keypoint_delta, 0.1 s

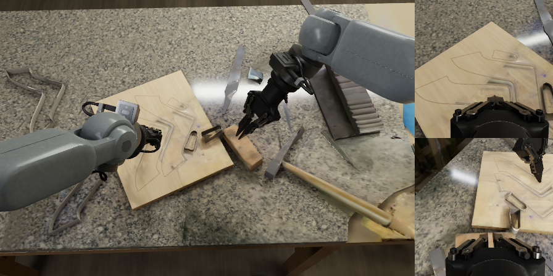R 79 791 432, -49 82 -30, -53 0 85, 11. L -134 830 464, 16 82 55, 96 0 -28, 0. Camera 856, 0 88 47, 100 0 0

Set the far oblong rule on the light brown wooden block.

R473493504525509483499511535
